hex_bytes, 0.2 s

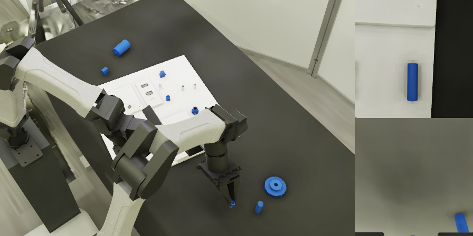R 144 1020 468, 17 92 -35, 88 2 48, 9. L -126 1036 585, 31 94 16, 48 -1 -88, 29. Camera 1098, 0 81 58, 100 0 0

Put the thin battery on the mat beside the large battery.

8377ED8FA7D67AF7B0FFF7FE7FB7FB8008008009ED
